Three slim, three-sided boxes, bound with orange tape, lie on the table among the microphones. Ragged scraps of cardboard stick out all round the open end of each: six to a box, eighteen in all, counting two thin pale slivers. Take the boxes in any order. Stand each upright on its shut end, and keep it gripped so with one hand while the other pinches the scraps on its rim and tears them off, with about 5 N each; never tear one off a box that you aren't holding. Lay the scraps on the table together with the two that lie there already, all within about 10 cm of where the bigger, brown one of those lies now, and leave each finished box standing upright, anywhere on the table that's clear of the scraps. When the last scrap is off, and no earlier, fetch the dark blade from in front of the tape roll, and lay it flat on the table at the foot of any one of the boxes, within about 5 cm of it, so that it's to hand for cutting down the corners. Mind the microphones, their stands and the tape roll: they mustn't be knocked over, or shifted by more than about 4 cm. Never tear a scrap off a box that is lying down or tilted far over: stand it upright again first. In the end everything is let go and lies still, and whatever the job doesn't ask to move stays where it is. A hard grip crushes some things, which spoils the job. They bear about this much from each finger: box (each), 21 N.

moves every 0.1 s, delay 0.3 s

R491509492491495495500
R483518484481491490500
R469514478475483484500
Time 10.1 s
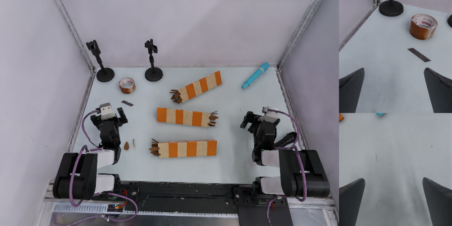C558 R595721377522525594596511475086 L421710385471509595596497529086

R457505477473477479500
R450493479474472476500
R448488478473470474500
R450489473473470472500
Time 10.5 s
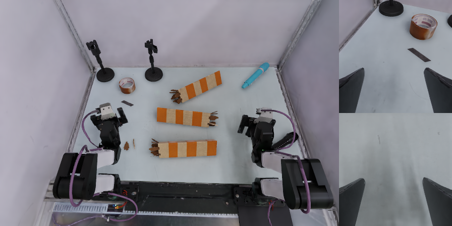C558 R589725372515537592599501484086 L421710385471509595596497529086

R452490470473470472500
R453490467474470471500
R455490467475470471500
R455492467476469471500
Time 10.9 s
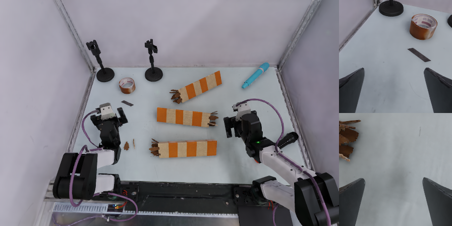C558 R569719368494555583596480520086 L421710385471509595596497529086

R457493467477469471500
R457494468479468470500
R456494469480468470500
R455495470482467470500
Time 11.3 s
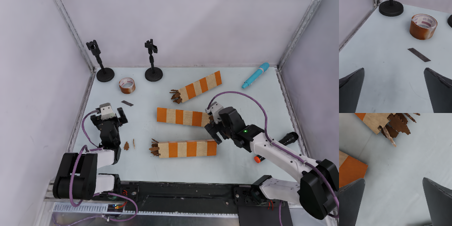C558 R548715359483577561573468561086 L421710385471509595596497529086

R456496470484466469500
R456499471486467471500
R456502472488467472500
R466508477491474478500
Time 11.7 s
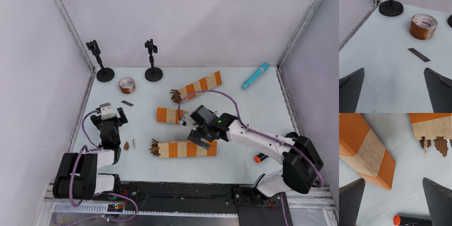C558 R532715353486590542543467584086 L421710385471509595596497529086

R474512482494480483500
R490507489497489489500
R497499495499494494500
R500492499500497497500
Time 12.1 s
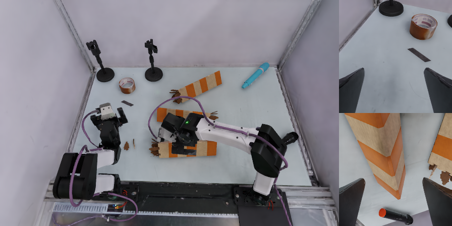C558 R515719345498596527504473596086 L421710385471509595596497529086

R500490500
R499490500
R499491500
R499492500
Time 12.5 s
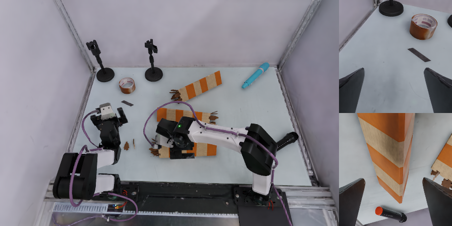C558 R514721344501597525500475597086 L421710385471509595596497529086

R501496500
R502499499
hold
hold
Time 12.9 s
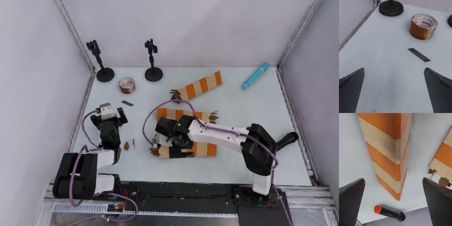C558 R513719344500597525499475597086 L421710385471509595596497529086

hold
hold
hold
R493512507502498502500
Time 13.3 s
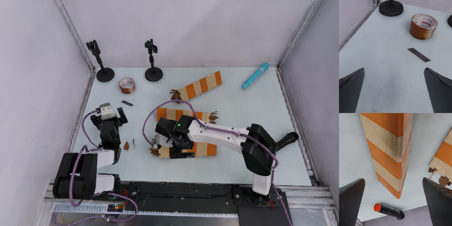C558 R514719344502597525498475597086 L421710385471509595596497529086

R487524513502496504500
R488537512502497504500
R495549508
R502548503499500500500
R503542501499500500500
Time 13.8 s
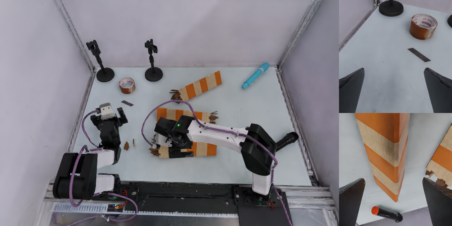C558 R511722346498596527496473596086 L421710385471509595596497529086

R501530502
R502524501500501501500
R503519501
R504518500
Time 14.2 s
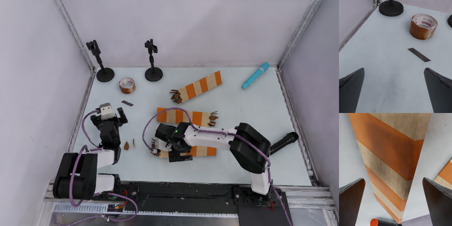C558 R512733346500596526494474596086 L421710385471509595596497529086

R507518500499501499500
R508517499
R508515499
R508512499
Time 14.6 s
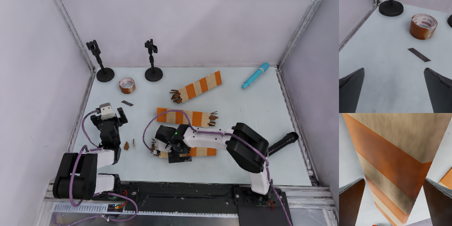C558 R511736346499596527494473596086 L421710385471509595596497529086

R507511499
R508510499
R508510499
R508510499
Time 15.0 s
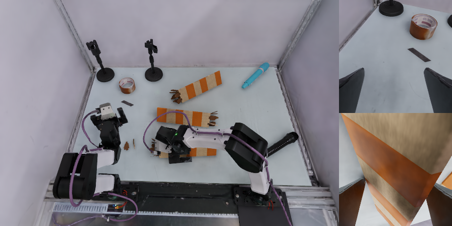C558 R511737346499596527494473596086 L421710385471509595596497529086

R507509498
R507509498
R507509498
R507509499
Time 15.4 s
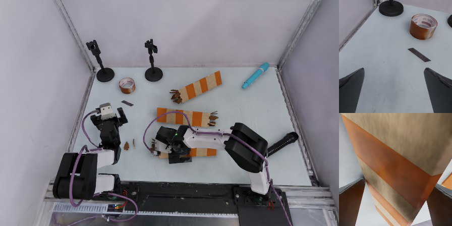C558 R511738346498596527494473596086 L421710385471509595596497529086

R507509499
R507509498
R507509499
R507509499
R507509498
R507509498
R507509499498501498494
R507509499498501498494
R507509499498501498488
R506508499498501498488
R506508499499501498488
R506507499499501498488
R506507499499501498494
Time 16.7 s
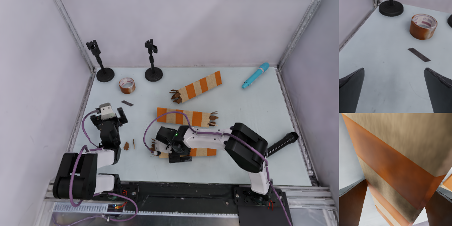C558 R511738346499596527494473596077 L421710385471509595596497529086

R506507499499501498494
R504499498499500498494
R503491497499500498504
R501481498500500499500
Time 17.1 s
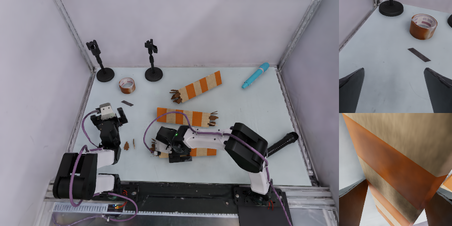C558 R511738346499596527494473596076 L421710385471509595596497529086

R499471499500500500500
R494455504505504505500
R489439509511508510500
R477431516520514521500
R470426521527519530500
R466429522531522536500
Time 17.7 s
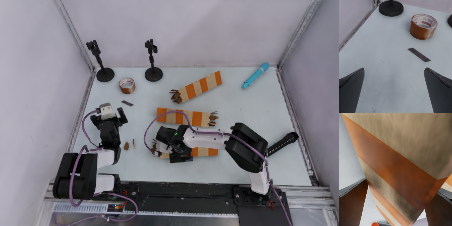C558 R513735345502596527495474596076 L421710385471509595596497529086

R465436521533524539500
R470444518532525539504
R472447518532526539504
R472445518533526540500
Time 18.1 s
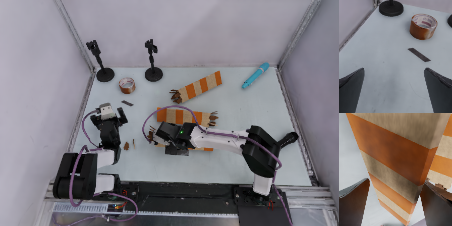C558 R507721350488587547515455588071 L421710385471509595596497529086

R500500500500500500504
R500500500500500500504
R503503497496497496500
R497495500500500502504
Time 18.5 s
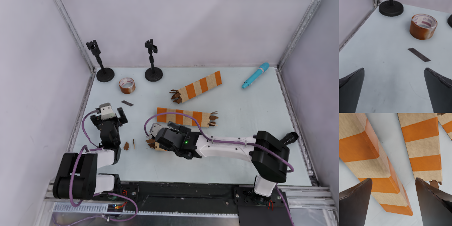C558 R502715353480568571542441569064 L421710385471509595596497529086

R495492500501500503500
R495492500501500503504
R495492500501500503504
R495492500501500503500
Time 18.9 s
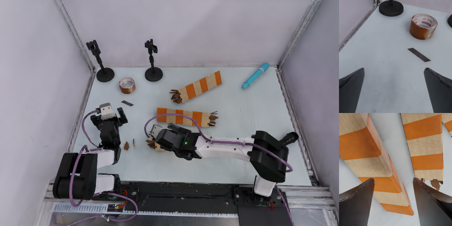C558 R503717353482570569539441571056 L421710385471509595596497529086

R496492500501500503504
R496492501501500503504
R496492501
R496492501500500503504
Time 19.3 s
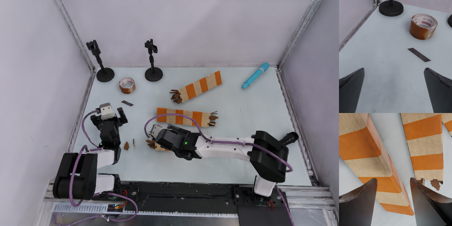C558 R503717353482570569539441571049 L421710385471509595596497529086

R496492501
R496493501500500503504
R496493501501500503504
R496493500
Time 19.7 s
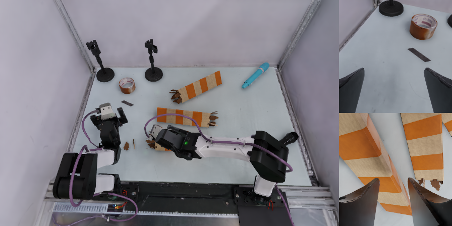C558 R503717353482570569539441571041 L421710385471509595596497529086

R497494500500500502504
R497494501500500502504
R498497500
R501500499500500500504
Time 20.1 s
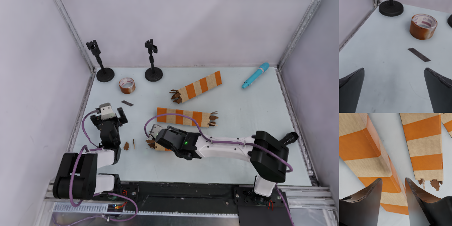C558 R503716353481570569539441570034 L421710385471509595596497529086

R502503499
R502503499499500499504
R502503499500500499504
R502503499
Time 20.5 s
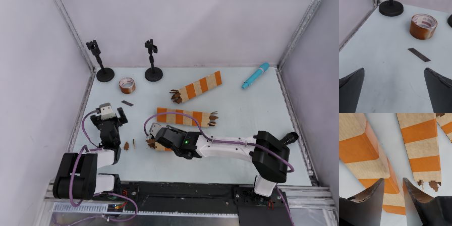C558 R502714353480569569541441570025 L421710385471509595596497529086

R502503499500500499504
R502503500500500499504
R502503500
R502503500500500499504
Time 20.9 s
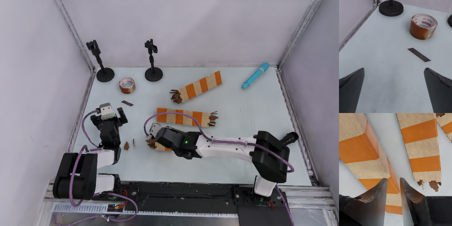C558 R502714353480569569541442570019 L421710385471509595596497529086

R502503500
R502503500500500499504
R502503500500500499504
R502503500
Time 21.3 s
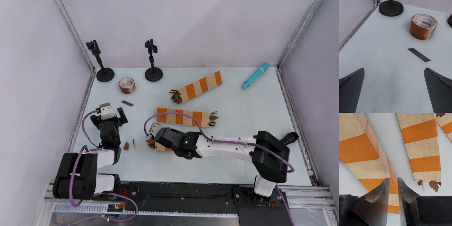C558 R502714353480569569541442570010 L421710385471509595596497529086

R502502500500500499504
R501501500500500500504
hold
R500500500500500500504
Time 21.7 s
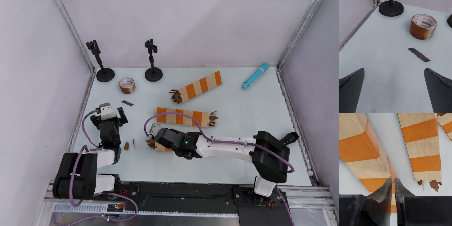C558 R502715353480569569540441570004 L421710385471509595596497529086

hold
hold
hold
R499499501499499498500
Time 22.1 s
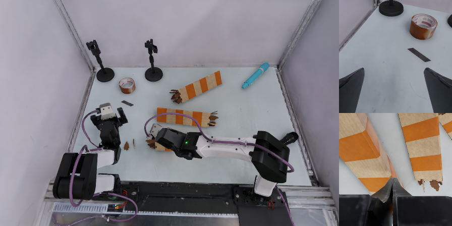C558 R503715353480570569540441570000 L421710385471509595596497529086

R500501502496497494500
R501503502492494488500
R502504503486491482500
R505508504481489476500
R512513501476487472500
R519516496473486470500
R523515491473486472500
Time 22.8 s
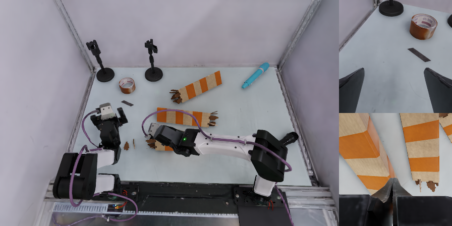C558 R501713355483576563531444576000 L421710385471509595596497529086

R523512488475488476500
R521510487480491481500
R515508489485493487500
R511507491490496491500
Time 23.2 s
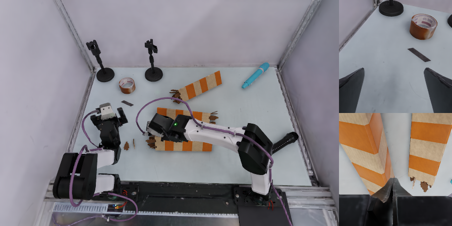C558 R504715356493588547514454588000 L421710385471509595596497529086

R507506494493497493500
R505505497495498495500
R503505498495499496500
R502505499496499497500
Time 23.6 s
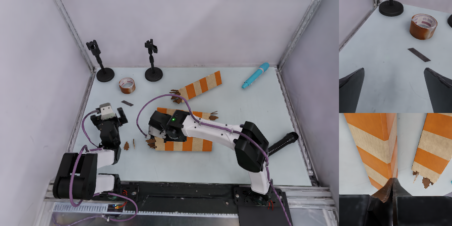C558 R507716353500593536505464593000 L421710385471509595596497529086

R502504500497500498500
R502502500
hold
hold
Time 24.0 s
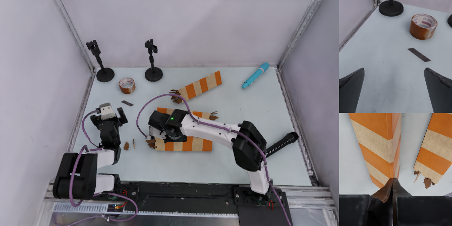C558 R508717353503595532503468595000 L421710385471509595596497529086

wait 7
R499499500501500500540
R499499500501500500540
R499499500501500500540
R499499500501500500540
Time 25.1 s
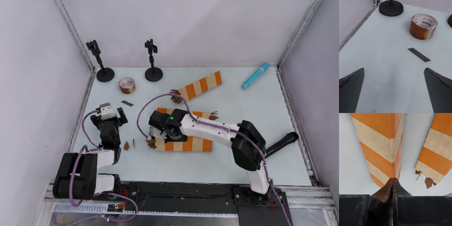C558 R508717353503595531503468595008 L421710385471509595596497529086

R499499501501500500540
R499499501501500500529
R499499500501500500508
hold
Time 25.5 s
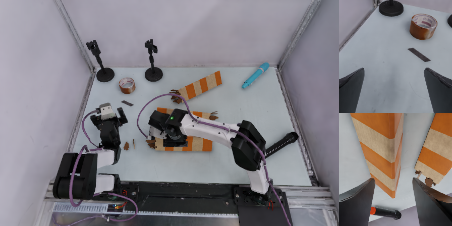C558 R508717353503595531503468595067 L421710385471509595596497529086

hold
hold
hold
R498515502501499502500
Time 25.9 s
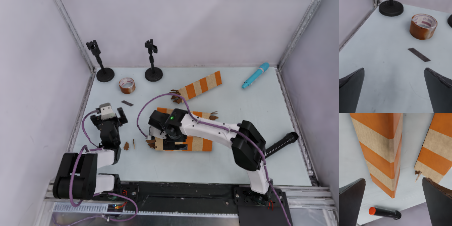C558 R508717353503595532503468595085 L421710385471509595596497529086

R495529504502498504500
R497542503501499503500
R502549499
R501542499500499500500
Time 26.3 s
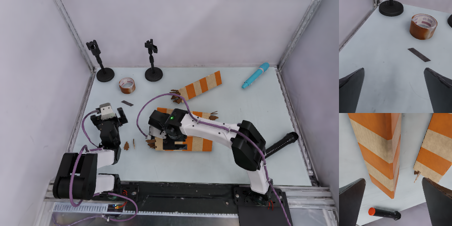C558 R507718354502594533503467594085 L421710385471509595596497529086

R503540498499499498500
R504533497498499497500
R506528496498499497500
R507523496498499497500
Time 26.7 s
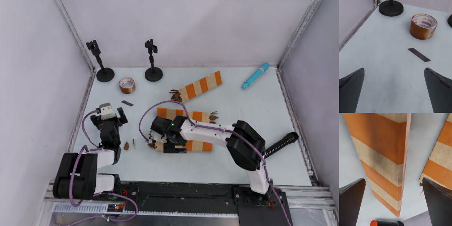C558 R507728354500594534504466594085 L421710385471509595596497529086

R507521496498499497500
R508520495498499497500
R509520494498499496500
R510518494497499496500
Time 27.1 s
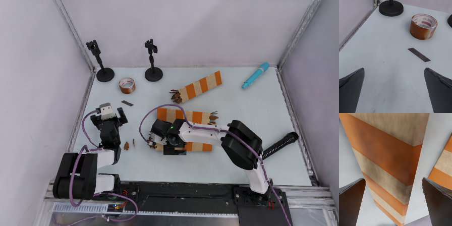C558 R507733354500594534504466594085 L421710385471509595596497529086

R509515495498499496500
R509514495498499496500
R508514494498499496500
R509514495498499496500
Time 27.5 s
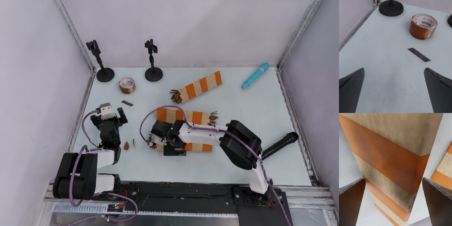C558 R507735354500594534504466594085 L421710385471509595596497529086

R509514495498499496500
R509512496498499496500
R505507497498499497500
R505506497
R505506497
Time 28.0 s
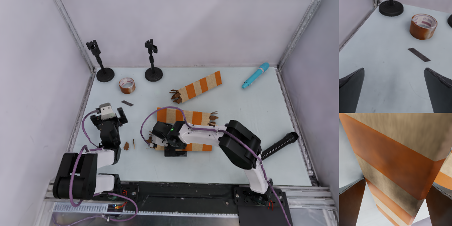C558 R508737353501594534503466594085 L421710385471509595596497529086

R504506497
R504506497
R504506497
R504506497
R504506497
R504506497
R504506497
R504506497
R505506497498500498494
R504506497498500498494
R504506497498500498488
R503505497499500499488
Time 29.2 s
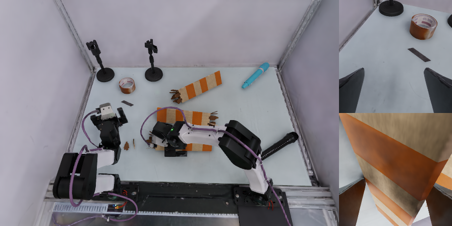C558 R508737353501594534502466594084 L421710385471509595596497529086

R503504498499500499488
R502504498499500499488
R502504498499500499494
R502504498499500499494
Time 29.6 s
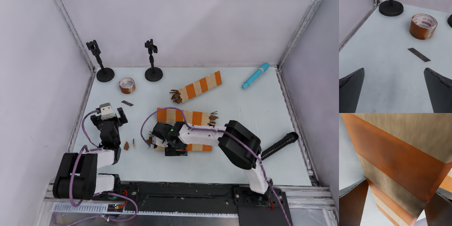C558 R508738353501594533502467594075 L421710385471509595596497529086

R502497498499500499494
R501491499500500499504
R500482500500500500500
R498473501500500501500
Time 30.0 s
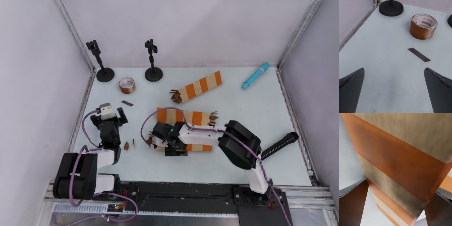C558 R508738353501594533502467594075 L421710385471509595596497529086

R498473501
R496473501
R493475503502500503500
R491475504502500504500
R490475505502500505500
R490475506503500505500
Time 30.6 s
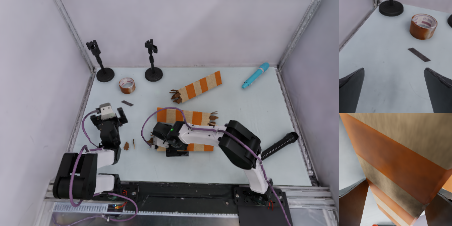C558 R510737352505595531501468595075 L421710385471509595596497529086

R489477506503500506500
R491482504503500505500
R494485503502500505500
R496488502502500504500
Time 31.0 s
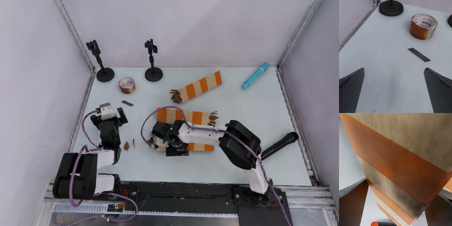C558 R509735352505595532501468595075 L421710385471509595596497529086

R497492502501500503500
R497497501
R498502500
R499503499
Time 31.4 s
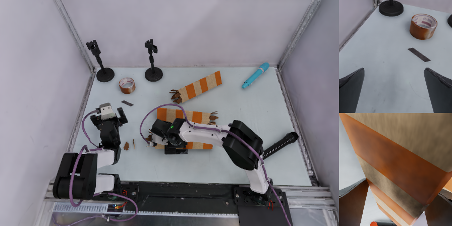C558 R508731353502594533502467594075 L421710385471509595596497529086

R500503499
R500503500
R500503500
R500503499
R500503499
R500503500
R500503500
R500503500
R498489502504503502500
R496474505507506505500
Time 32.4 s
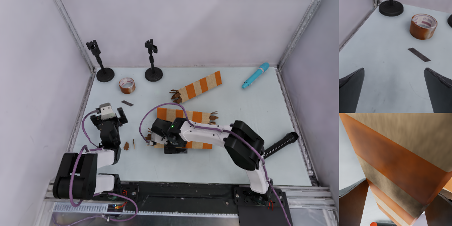C558 R508730353501594533502467594075 L421710385471509595596497529086

R488462510515511513500
R481450515523516521500
R476443516530520529500
R474444515533523533500
R479452513533525534500
R482458514533526534500
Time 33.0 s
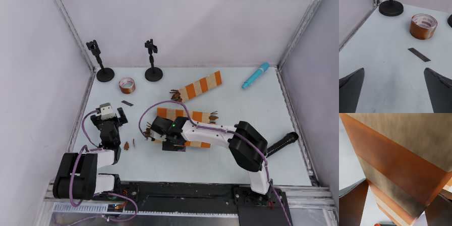C558 R505723355495590543513458590075 L421710385471509595596497529086

R483460514534527535500
R483457514535528537500
R483456513535528539500
R485456512535529540500
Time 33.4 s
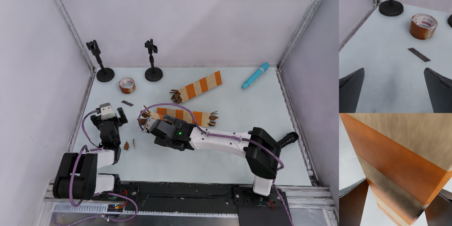C558 R497710358481567572544441567075 L421710385471509595596497529086

R489461510533530541500
R492467508531531542500
R495480505527531542500
R498493502524531540500
